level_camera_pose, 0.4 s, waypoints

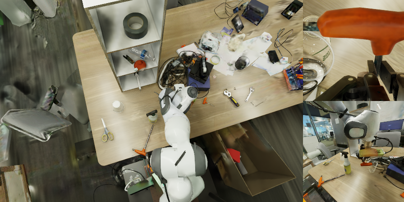R 158 1263 357, -23 97 12, -61 -5 -79, 9. Camera 1427, 2 96 27, 100 -2 0
R539816339477597512439495421009

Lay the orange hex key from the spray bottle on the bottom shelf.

R533814353478597509438494422000
